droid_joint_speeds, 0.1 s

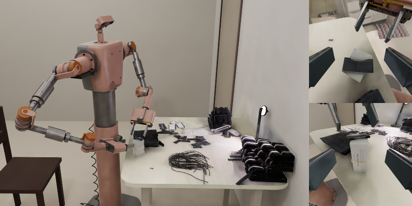R joints 105 -24 -138 -101 -23 -33 69, 321 -306 108, 41 88 -26, 91 -42 2, 72. L joints -114 -107 161 -82 -30 58 15, 352 -225 140, 1 -75 -66, -100 -2 0, 76. Camera 990 -1676 917, -32 88 -34, 94 34 0

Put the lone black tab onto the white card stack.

[0.00, 0.00, 0.00, 0.00, 0.00, 0.00, 0.00, 0.09, 0.02, 0.13, -0.22, -0.67, 0.03, 0.57, -0.07, 0.03]
